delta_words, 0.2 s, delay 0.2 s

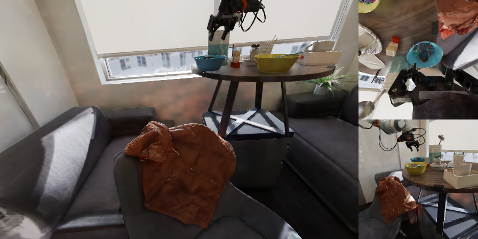R 185 -1 812, -21 89 41, -89 0 -46, 72. Camera 148, -3 47 88, 100 6 0

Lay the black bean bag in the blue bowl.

R left 1 down 1 near 1 tipaway 0 open 1
